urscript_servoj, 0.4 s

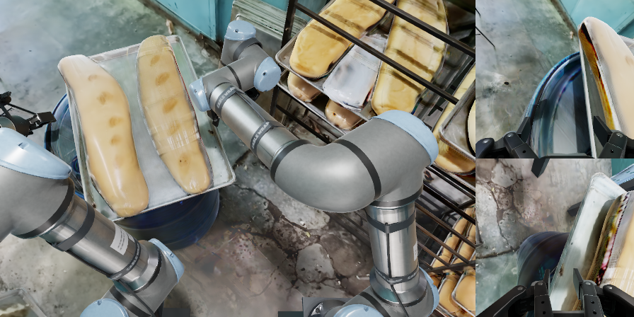R joints -57 -127 -75 -75 109 167, 597 57 82, -30 20 -93, -64 68 35, 36. L joints -35 -113 -114 -25 59 24, 566 618 83, 58 -6 -81, 34 -89 31, 88. Camera 42 -4 1005, 42 0 -91, 2 -100 1
servoj([-0.9998, -2.2219, -1.3168, -1.3173, 1.9082, 2.9127]) # right
rq_move(151) # right
servoj([-0.6075, -1.9677, -1.9849, -0.4307, 1.0381, 0.4152]) # left
rq_move(0) # left

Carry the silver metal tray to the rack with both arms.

servoj([-0.9952, -2.3614, -1.1831, -1.3759, 1.9236, 3.2680]) # right
rq_move(187) # right
servoj([-0.6445, -2.0035, -2.0724, -0.2253, 1.0292, 0.3417]) # left
